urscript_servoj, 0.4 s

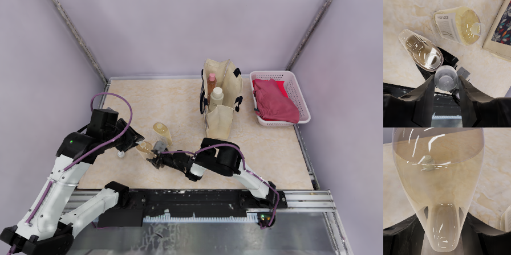R joints 68 134 54 79 1 -1, 204 205 49, 38 93 -3, 93 -38 -1, 47. L joints -20 50 61 -63 -3 -56, 197 212 232, 59 -16 -79, 44 -76 48, 30. Camera -111 -22 854, 50 3 -86, 0 -100 -3
servoj([1.1932, 2.3471, 0.9441, 1.3750, 0.0093, -0.0134]) # right
rq_move(125) # right
servoj([-0.3485, 0.8728, 1.0616, -1.0979, -0.0593, -0.9750]) # left
rq_move(171) # left

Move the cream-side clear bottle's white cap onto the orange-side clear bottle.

rq_move(251) # right
servoj([-0.3421, 0.8784, 1.0272, -1.0642, -0.0698, -0.9458]) # left
rq_move(255) # left
